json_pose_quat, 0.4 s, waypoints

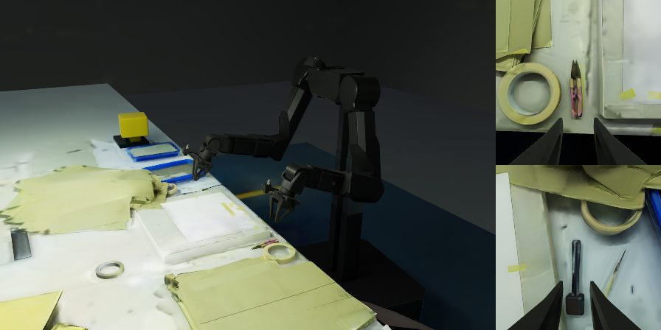R 564 -143 85, 49 -2 -87, -5 -100 -1, 28. L 408 353 96, 48 6 -88, 12 -99 0, 32. Camera 1006 1677 819, -33 -88 -34, -94 35 0
{"right": {"position": [0.564, -0.143, 0.085], "rotation": [0.003, 0.967, -0.025, 0.253], "gripper": 0.028}, "left": {"position": [0.408, 0.353, 0.096], "rotation": [0.018, -0.967, -0.060, -0.248], "gripper": 0.032}}

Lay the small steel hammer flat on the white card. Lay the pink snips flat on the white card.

{"right": {"position": [0.568, -0.141, 0.066], "rotation": [-0.001, 0.970, -0.029, 0.240], "gripper": 0.029}, "left": {"position": [0.415, 0.359, 0.079], "rotation": [0.015, -0.970, -0.067, -0.235], "gripper": 0.033}}
